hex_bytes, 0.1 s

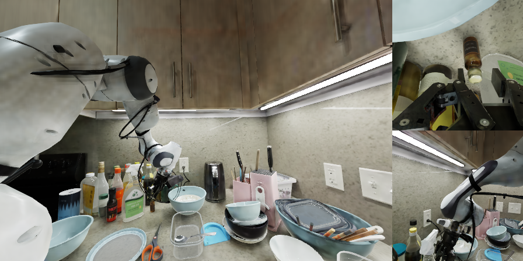R -260 326 734, -44 89 15, -37 -2 -93, 41. Camera 403, 0 -8 100, 100 3 0

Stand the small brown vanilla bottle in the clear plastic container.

800800800800800800893
